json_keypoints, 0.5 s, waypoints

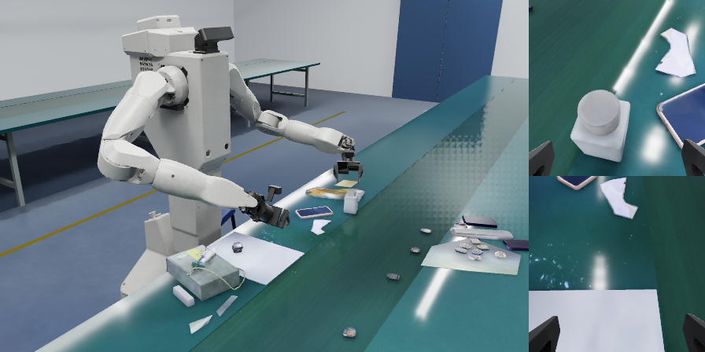R 514 -115 158, 0 80 -59, 100 1 1, 84. L 515 470 132, 39 -75 -53, -89 -45 -1, 89. Camera 1376 -1436 904, -54 77 -34, 82 57 0
{"right": {"points": [513.5, -211.4, 229.7, 461.6, -115.2, 157.9, 565.7, -114.5, 159.0]}, "left": {"points": [468.3, 560.7, 195.8, 466.0, 445.7, 131.5, 563.2, 494.7, 132.5]}}

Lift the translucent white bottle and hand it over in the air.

{"right": {"points": [509.7, -210.4, 224.6, 455.7, -114.9, 153.0, 560.7, -113.9, 152.3]}, "left": {"points": [505.1, 598.2, 188.4, 480.0, 487.2, 122.0, 584.8, 516.9, 122.1]}}
